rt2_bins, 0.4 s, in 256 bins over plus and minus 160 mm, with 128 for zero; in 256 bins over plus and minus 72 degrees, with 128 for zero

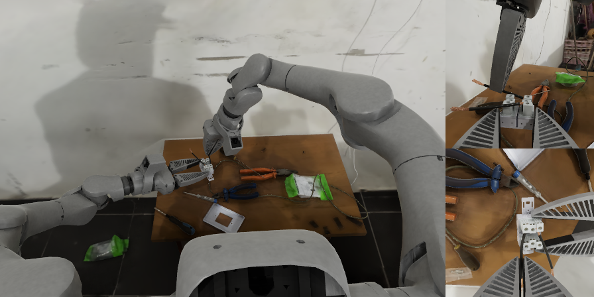R 628 58 140, 22 32 -92, -32 92 25, 4. L 584 87 107, 43 -85 -30, -90 -43 -5, 47. Camera -58 24 917, 67 -1 -75, -5 -100 -3

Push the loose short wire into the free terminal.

0 128 128 128 128 128 128 217 129 128 128 128 128 128 246
